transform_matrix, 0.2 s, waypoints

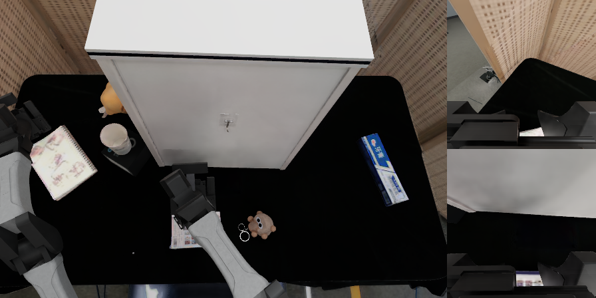R 391 85 34, 45 9 -89, 19 -98 -1, 74. L 567 642 44, 64 51 -58, 63 -78 0, 74. Camera 239 -1 906, 36 2 -93, 13 -99 3
right matrix: 0.875 0.188 0.446 0.391 0.162 -0.982 0.095 0.085 0.455 -0.011 -0.890 0.034; gripper: 0.074
left matrix: 0.451 0.626 0.637 0.567 0.357 -0.780 0.513 0.642 0.818 -0.004 -0.575 0.044; gripper: 0.074

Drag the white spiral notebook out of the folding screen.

right matrix: 0.880 0.188 0.436 0.394 0.166 -0.982 0.090 0.084 0.445 -0.007 -0.896 0.019
left matrix: 0.467 0.643 0.607 0.564 0.392 -0.766 0.511 0.640 0.793 -0.001 -0.609 0.011
